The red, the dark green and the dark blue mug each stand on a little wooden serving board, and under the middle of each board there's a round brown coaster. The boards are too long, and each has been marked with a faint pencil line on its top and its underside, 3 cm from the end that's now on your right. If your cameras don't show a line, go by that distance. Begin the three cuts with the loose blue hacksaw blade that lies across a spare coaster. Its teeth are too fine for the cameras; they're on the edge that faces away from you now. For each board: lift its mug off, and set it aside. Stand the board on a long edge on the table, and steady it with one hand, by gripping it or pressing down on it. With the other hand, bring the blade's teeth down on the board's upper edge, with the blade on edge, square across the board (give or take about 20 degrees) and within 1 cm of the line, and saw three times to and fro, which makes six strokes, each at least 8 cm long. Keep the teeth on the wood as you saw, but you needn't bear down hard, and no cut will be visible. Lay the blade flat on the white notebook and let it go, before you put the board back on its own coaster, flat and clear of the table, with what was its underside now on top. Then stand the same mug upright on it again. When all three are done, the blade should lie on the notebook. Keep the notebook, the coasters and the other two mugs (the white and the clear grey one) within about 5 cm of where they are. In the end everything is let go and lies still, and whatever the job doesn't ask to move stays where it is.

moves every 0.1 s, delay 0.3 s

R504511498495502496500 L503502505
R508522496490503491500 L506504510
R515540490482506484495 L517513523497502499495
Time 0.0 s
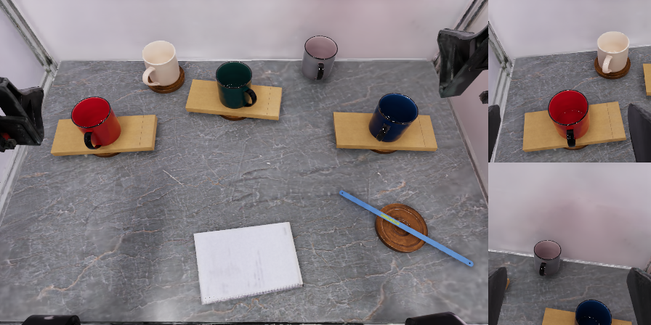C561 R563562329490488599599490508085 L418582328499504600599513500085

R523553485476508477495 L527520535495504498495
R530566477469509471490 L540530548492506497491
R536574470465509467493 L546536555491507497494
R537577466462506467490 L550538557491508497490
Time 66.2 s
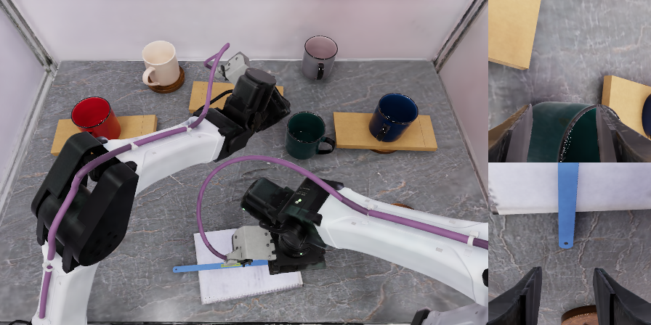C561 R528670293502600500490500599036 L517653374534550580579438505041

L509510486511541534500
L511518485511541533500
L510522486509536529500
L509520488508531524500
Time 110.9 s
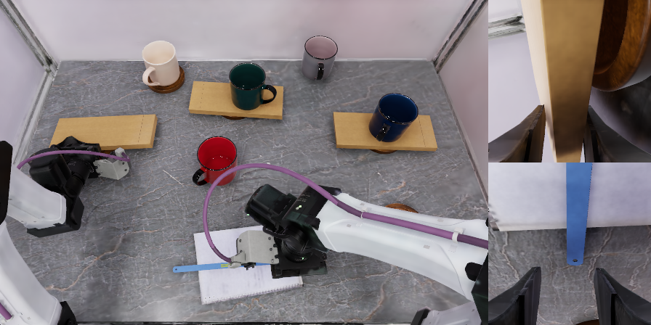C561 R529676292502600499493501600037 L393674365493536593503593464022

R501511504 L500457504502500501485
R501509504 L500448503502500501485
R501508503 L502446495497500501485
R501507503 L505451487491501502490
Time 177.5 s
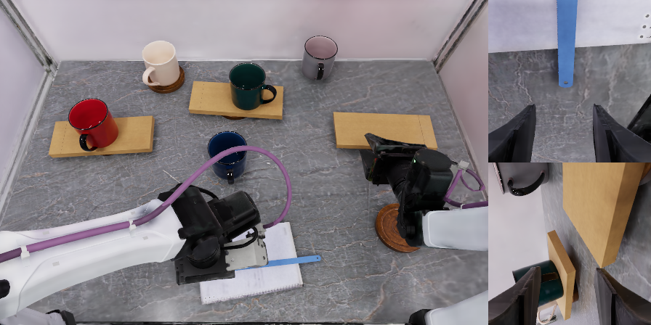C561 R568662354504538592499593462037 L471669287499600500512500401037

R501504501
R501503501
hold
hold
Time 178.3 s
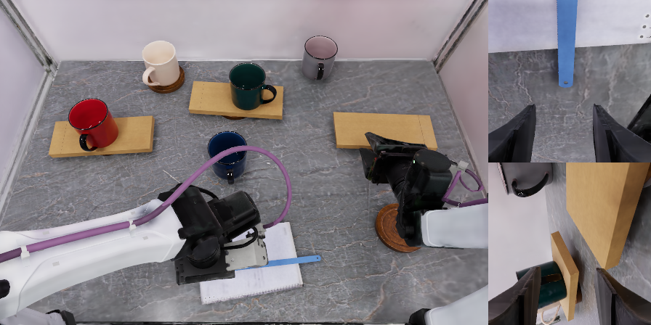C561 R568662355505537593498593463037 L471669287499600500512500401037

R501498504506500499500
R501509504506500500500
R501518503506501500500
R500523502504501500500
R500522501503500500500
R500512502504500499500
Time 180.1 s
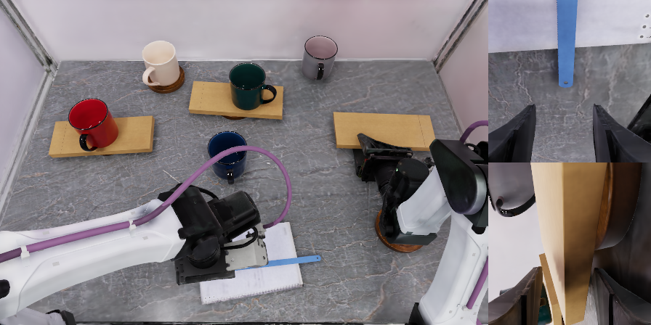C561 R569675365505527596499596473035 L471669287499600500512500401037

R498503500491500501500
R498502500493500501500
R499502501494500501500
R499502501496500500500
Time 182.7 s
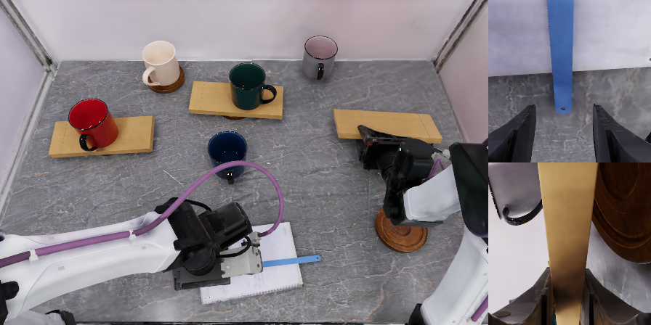C561 R569670369505534594497594466016 L469677286503600502510502401037

R504436496504491482485 L489511496497500504500
R508439485499486471490 L489510496498500504500
R517446470493479458490 L489510497498500504500
R525455459488475448490 L490509497498500504500
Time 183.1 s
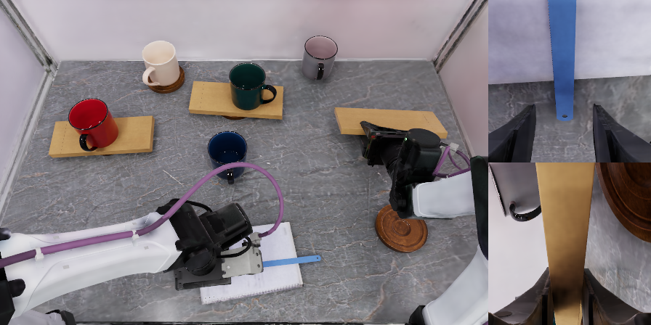C561 R569663367505538592499592462016 L470678286503600502510502401037

R530462455486471443490 L494506499498500503500
R530466454485467441490 L498502500
R525472464485464442490
R522477474485462443490
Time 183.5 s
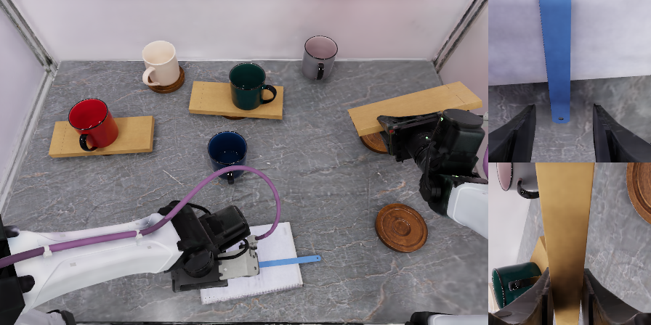C561 R574647358504544590537583458016 L467680285500600500510500401037

R515484489485459445490
R510489498485457447490
R507493506486453449490
R504499509485451451490
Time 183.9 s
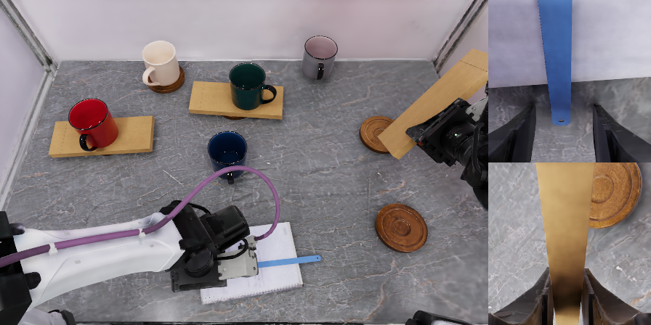C561 R583640346505557582583544465016 L467681285499600500510500400037

R504501509486449452490
R505499510487447454490
R505497511488445456490
R505497512489443459490
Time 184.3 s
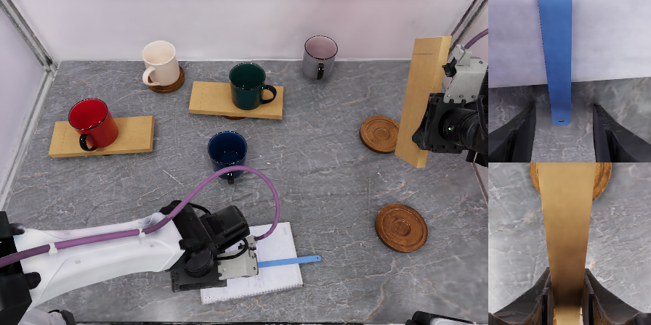C561 R584640344499571570600498503016 L467681285499600500510500400037

R504499512489440462490
R503501510488438464490
R502501510488436467490
R500502509488435470490
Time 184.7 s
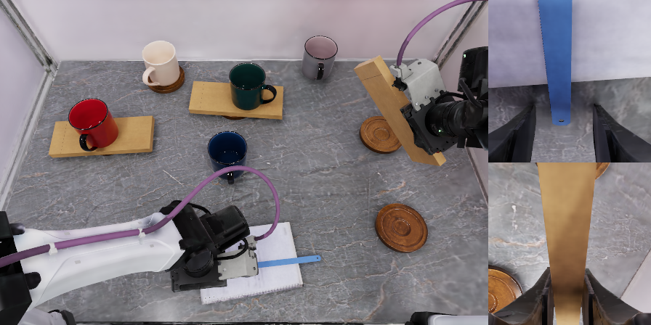C561 R584641344496583555577468555016 L467681285499600500510500400037

R500504508488438475490
R500507507487442479490
R500515509485455484490
R500521510483466488490
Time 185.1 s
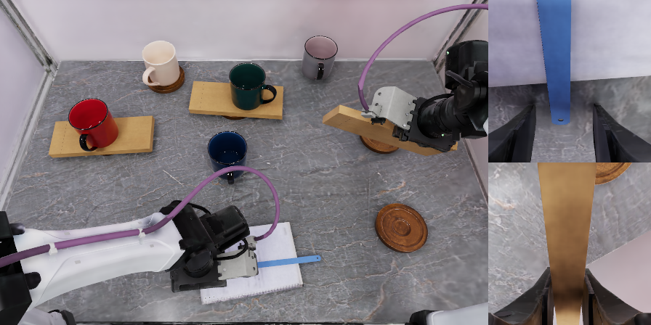C561 R584643344494592538522464591016 L467681285498600499510500400037

R498530510480480492490
R497535506479489494490
R496531502482494496490
R496525498485496498490
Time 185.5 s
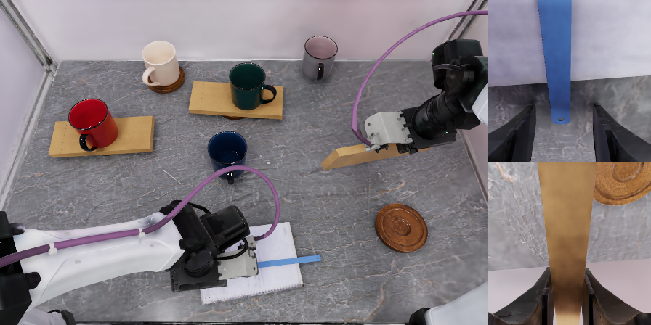C561 R585647345496598520478480595016 L467680285498600500510500400037

R498513497491498499490
R499505499495499500490
R499503500
R499503501
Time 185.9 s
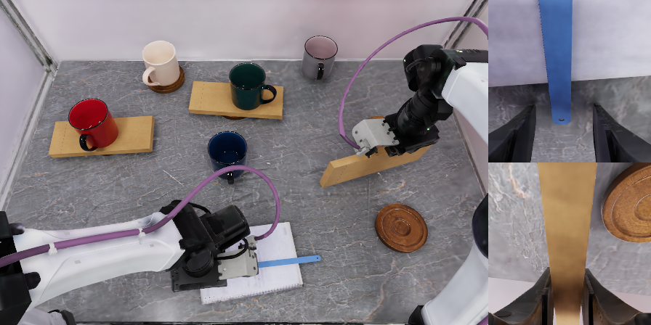C561 R583656346500600502470498596016 L467680285499600500510500400037

R499504502
R499503502
R499503502
R499503501
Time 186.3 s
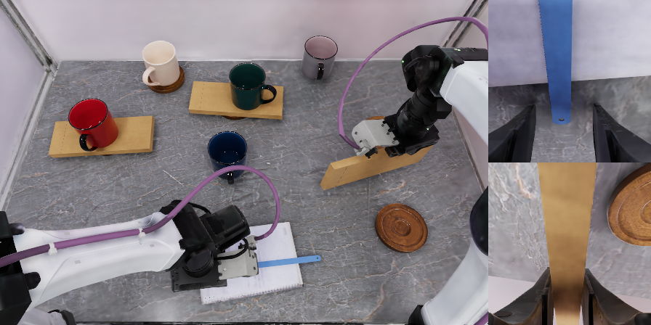C561 R584656345501600500470500596016 L467680285499600500510500400037

R498502500
R498501500
R499500500
hold
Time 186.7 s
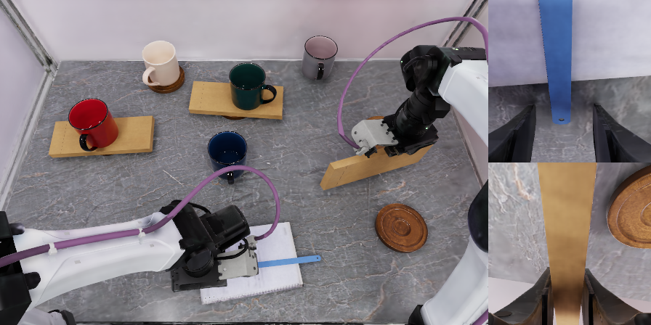C561 R584657346501600499470501595016 L467680285499600500510500400037

R499501501 L500501500
R499501501
R499503502501500500490
R499504502 L500502500
R499506502
R500509502502500499490 L500502500
R500512501 L500502499500500500464
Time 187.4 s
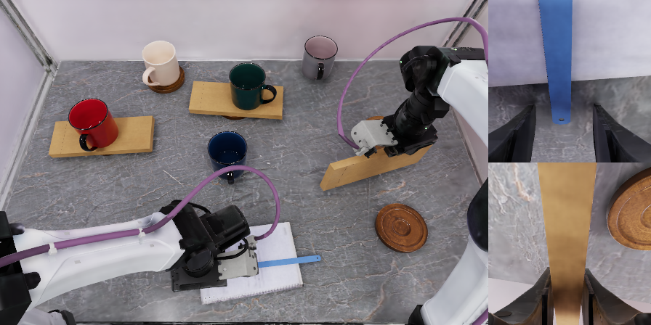C561 R583657346501600499470501595016 L467680285499600500510500400037

R500515500 L500502499500500500464
R500515499501500498490 L497498498500500501478
R501515499 L494493496499500502490
R501515499 L495482495499498502490
R502514499501501497490 L496472495499497501490
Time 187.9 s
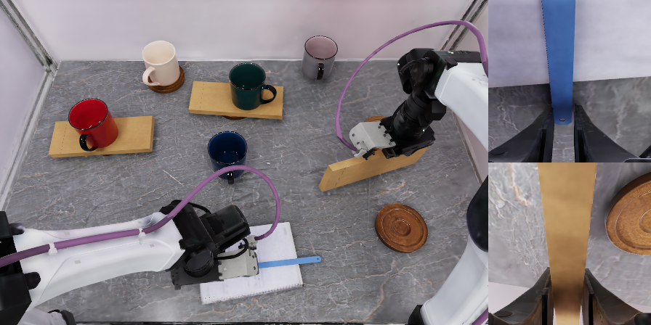C561 R583659346501600499469501595016 L467680285499600500510500400012

R502513499501501497490 L507462498501489494490
R502513498500501497490 L518458500503482486490
R503511497500501497490 L530461503503471476490
R503510496499502498490 L538466504502463470490
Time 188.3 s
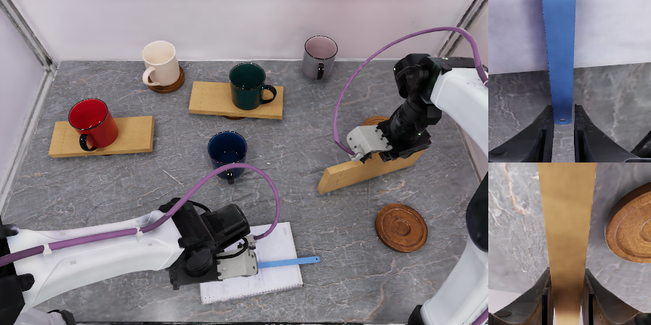C561 R582662346501600500468501595016 L466677285498600499511499401012

R503510496499502498490 L544471506500458464490
R503510496 L550474507498456459490
R503510496 L550476506495457457490
R503510496 L551474507492459455490
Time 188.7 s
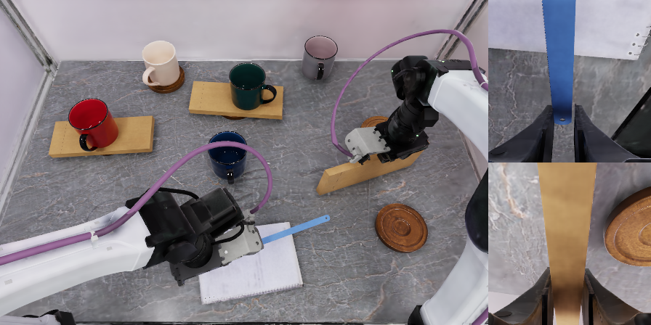C561 R582663346501600500468500595016 L474666287518598506535499406012

R503510496 L559468511490462452490
R503510496 L565462515488464449490
R503510496 L573455519486468447490
R503510496 L578450521484471445490
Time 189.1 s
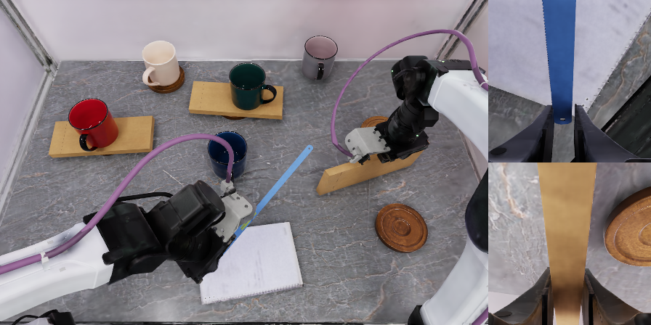C561 R582663346501600500468500595016 L485661288547586517565479427012

R503510496 L581445522481476443490
R503510496 L582446520479480443490
R503510496 L578447517476485444490
R503510496 L575444514476489443490
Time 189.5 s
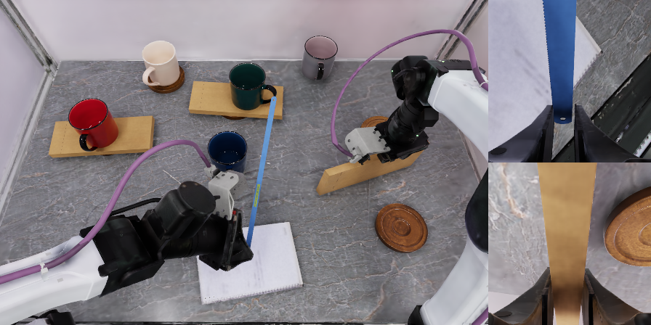C561 R582663346501600500468500595016 L502654293573563528567442454012

R503510496 L571447513476494446490
R503510496 L567449513477497449490
R503510496 L561453518483499457490
R503510496 L554456521488501464490
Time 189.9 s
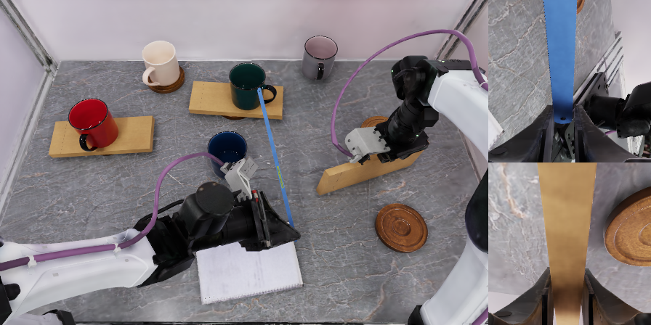C561 R582663346501600500468500595016 L522651299588536532543411482012

R503510496 L540465525495502474490
R503510496 L530477528498502483490
R503510496 L522486530501502489490
R503510496 L518491535502500492490
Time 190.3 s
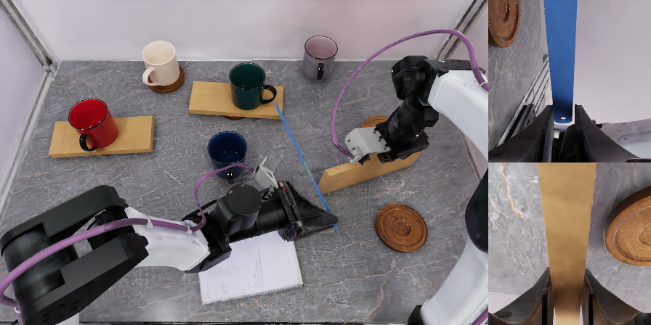C561 R582663346501600500468500595016 L540650306594514531514401503012

R503510496 L515493533503500493490
R503510496 L514494529502500494490
R503510496 L511493520502500495490
R503510496 L509492515502500496490
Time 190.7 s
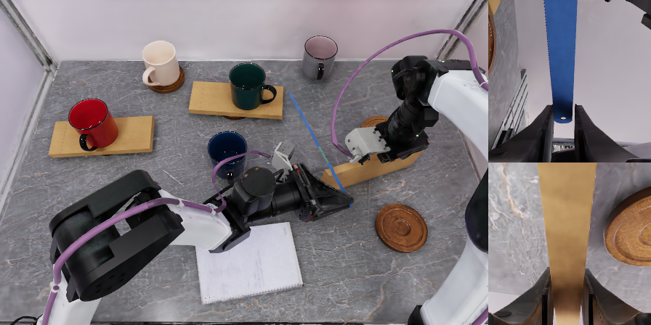C561 R582663346501600500468500595016 L547650316595507530506400504012

R503510496 L505491508502500496490
R503510496 L504490504502501496490
R503510496 L502491503502500496490
R503510496 L502491502502500496490
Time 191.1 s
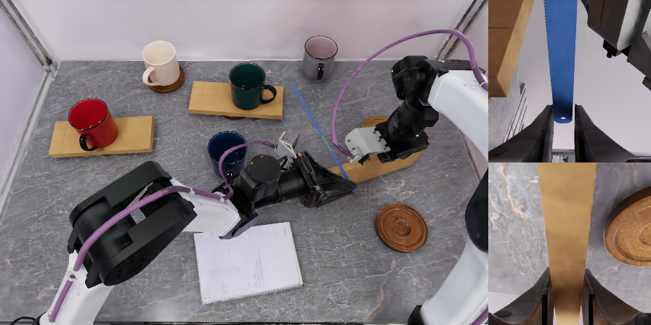C561 R582663346501600500468500595016 L550651323595505531504400504012

R503510496 L502490503502500496490
R503510496 L502490503502500496490
R503510496 L501490503502500496490
R503510496 L500491502502500497490
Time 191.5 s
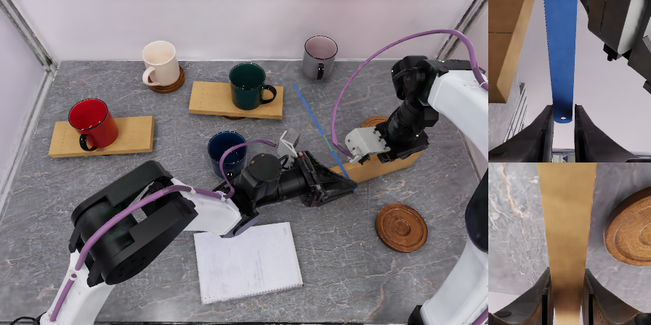C561 R582663346501600500468500595016 L551651323595505530504400504012

R503510496 L500493501502500498490
R503510496 L500495500
R503510496 L501496500
R503510496 L500498499
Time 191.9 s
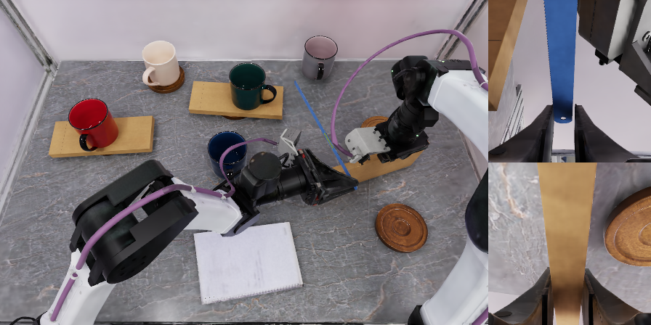C561 R582663346501600500468500595016 L551649324595503530502400503012

R503510496 L500498499
R503510496
R503510496
R503510496
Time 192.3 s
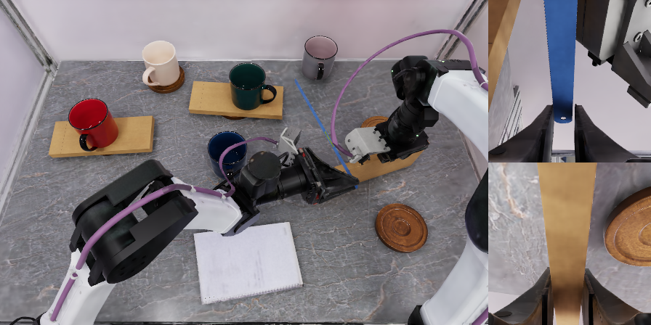C561 R582663346501600500468500595016 L551649324595502530501400502012

R503510496 L500501498501499499490
R503510496 L501502496501498499490
R503510496 L501508493
R503510496 L501515491
R503510496 L500522493
R503510496 L500529493498498503490
R503510496 L498530495497498504490
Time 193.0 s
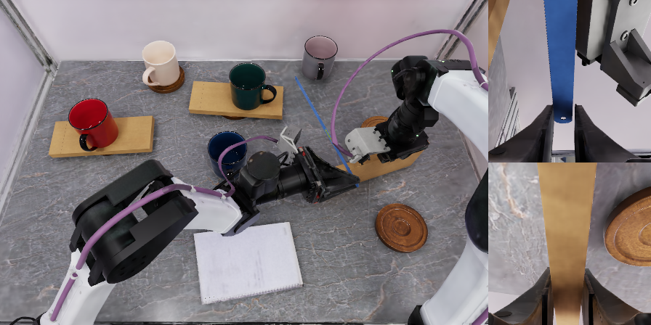C561 R582663346501600500468500595016 L551647324595499531499400500012

R503510496 L497527497497498504490
R503510496 L497521497498498503490
R503510496 L497517497498498503490
R503510496 L497516497498498503490
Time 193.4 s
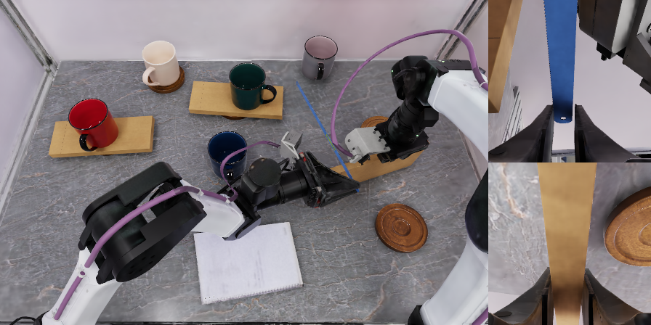C561 R582663346501600500468500595016 L552650323595499530499400500012

R503510496 L497515498498498503490
R503510496 L497515498498498503490
R503510496 L498515497498498503490
R503510496 L498514497498498503490
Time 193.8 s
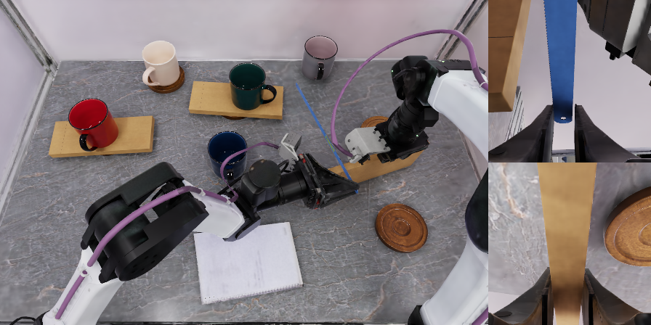C561 R582663346501600500468500595016 L552651323595499530499400500012

R503510496 L499511498
R503510496 L500505499
R503510496
R503510496
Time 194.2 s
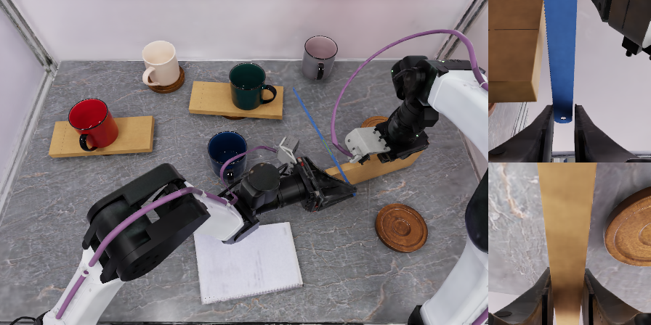C561 R582663346501600500468500595016 L551654322595501532501400502012

R503510496
R503510496
R503510496
R503510496
R503510496
R503510496
R503510496 L500502500
R503510496 L500503500
R503510496 L500504500
R503510496 L500505500
R503510496 L500505500
R503510496 L500505500
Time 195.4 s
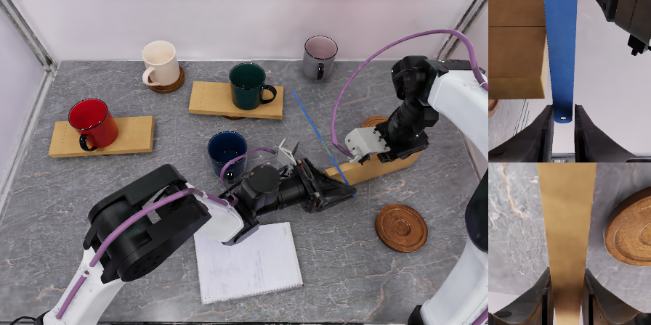C561 R582663346501600500468500595016 L551655322595501532501400502012

R503510496 L500505500
R503510496 L500505500
R503510496 L500505500
R503510496 L500505500
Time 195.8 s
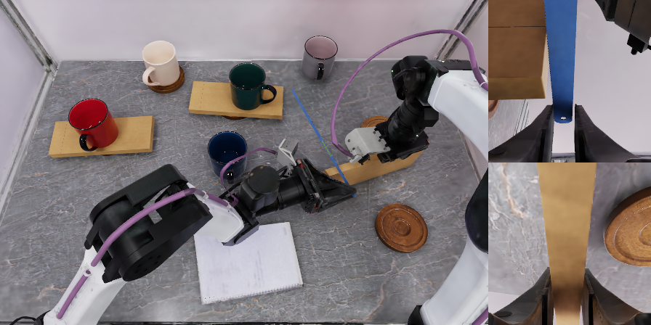C561 R582663346501600500468500595016 L551655322595500532500400501012

R503510496 L500505500
R503510496 L500505500
R503510496 L500504500
R503510496 L500504500
R503510496 L500504500
R503510496 L500504500
R503510496 L500504500
R503510496 L500504500
R503510496 L500504500
R503510496 L500504500
R503510496 L500504500
R503510496 L500504500
R503510496 L500504500
R503510496 L500503500
R503510496 L500504500
R503510496 L500504500
R503510496 L500503500
R503510496 L500503500
R503510496 L502496498499499501490
R503510496 L505489497499498501490
R503510496 L509488483500497500490
R503510496 L513488469
R503510496 L515489455
R503510496 L515490445
R503510496 L514490444
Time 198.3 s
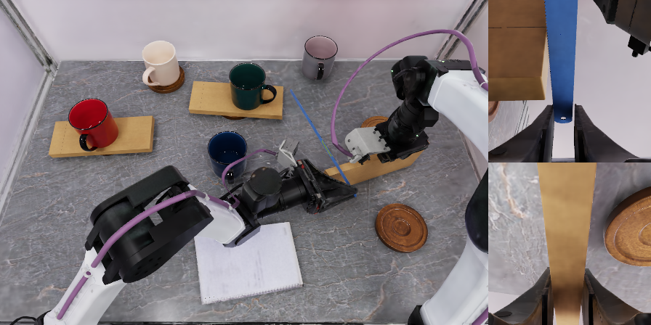C561 R582663346502600500468500595016 L552655321594501535500400501012

R503510496 L512490448500501498490
R503510496 L508487460499501497490
R503510496 L504484471498502496490
R503510496 L498481489498502495490
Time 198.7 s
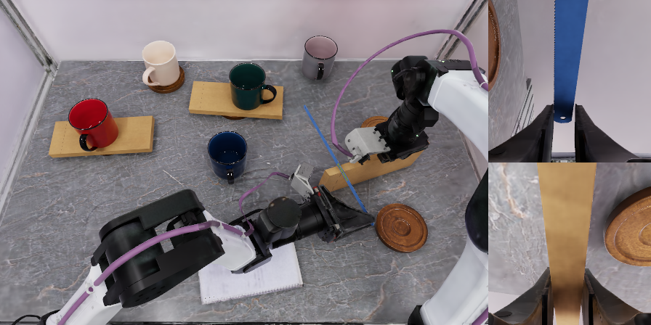C561 R582663346502600500468500595016 L559657306594504534504400500012

R503510496 L494479501497502495490
R503510496 L489479517497503495490
R503510496 L486479527497504495490
R503510496 L482478541497503495490
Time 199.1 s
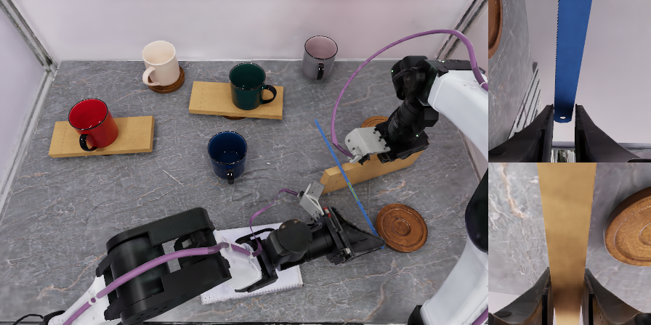C561 R582663346502600500468500595016 L561659297594506533506400499013

R503510496 L480478553497501495490
R503510496 L480476557497499495490
R503510496 L482476558497498494490
R503510496 L486478547497497495490
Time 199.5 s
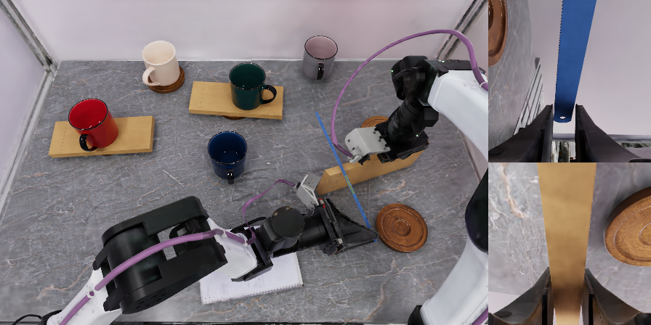C561 R582663346502600500468500595016 L558659302596506528507400499013

R503510496 L489481536497496495490
R503510496 L496484517498496496490
R503510496 L500485505498496495490
R503510496 L505486490499495496490
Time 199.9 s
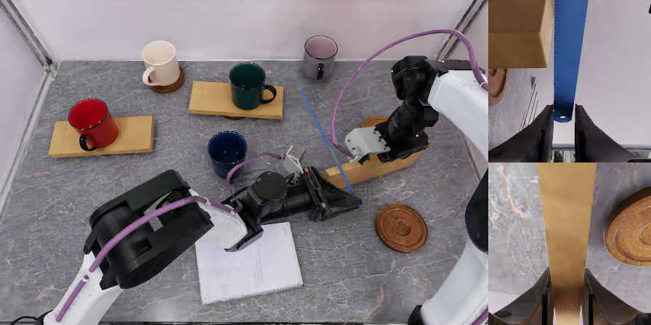C561 R582663346502600500468500595016 L553656318595504530504400500012

R503510496 L509487477499495495490
R503510496 L512488465499495496490
R503510496 L514489452499497496490
R503510496 L514489446498500496490
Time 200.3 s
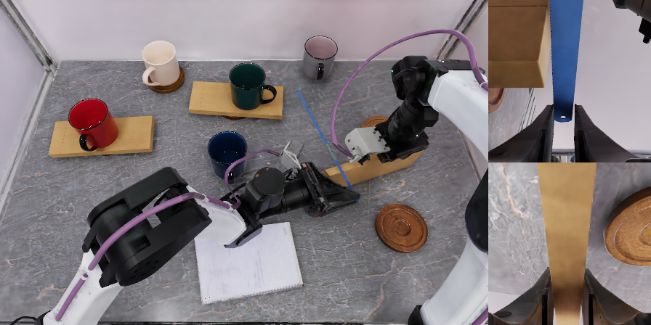C561 R582663346502600500468500595016 L553655319595504532504400500012

R503510496 L512488447498501496490
R503510496 L507485460498501496490
R503510496 L504483472498501495490
R503510496 L498480490498501495490
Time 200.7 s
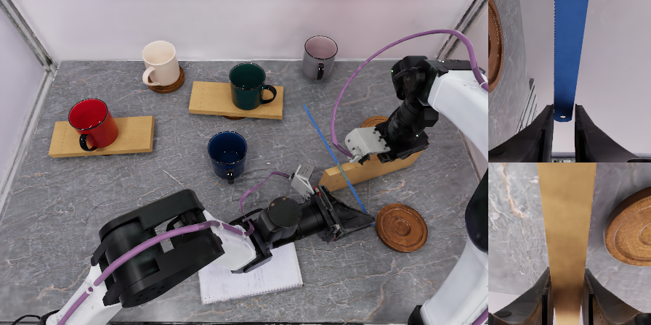C561 R582663346502600500468500595016 L559657305594504534505400500012

R503510496 L494479501497502494490
R503510496 L489479517497503494490
R503510496 L486478527497504495490
R503510496 L482478541497503495490
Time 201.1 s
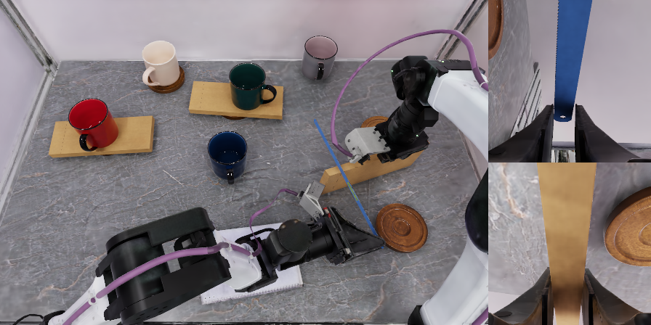C561 R582663346502600500468500595016 L561659297594506533507400499013

R503510496 L480478553496501495490
R503510496 L481476557496499494490
R503510496 L482475558497498494490
R503510496 L486478547497497495490
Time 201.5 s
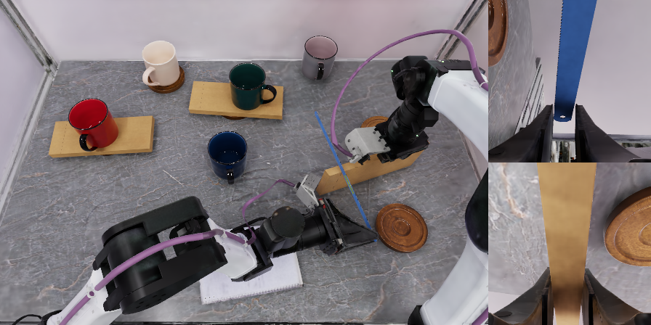C561 R582663346502600500468500595016 L558659302596506528507400499013

R503510496 L489482536497496495490
R503510496 L496484517498496496490
R503510496 L500485505499496495490
R503510496 L505486490499495495490
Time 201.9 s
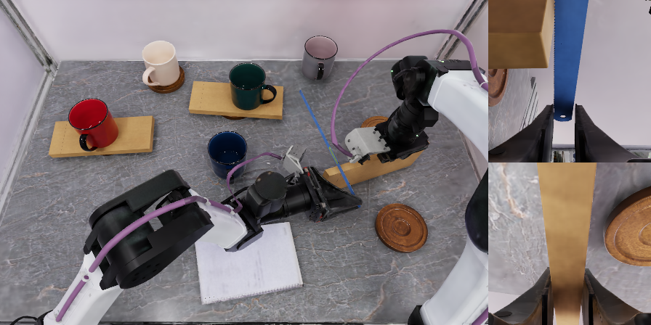C561 R582663346502600500468500595016 L553656318595504530504400500012

R503510496 L509486477499495495490
R503510496 L512487465499495496490
R503510496 L514489452499498496490
R503510496 L514489447499500496490
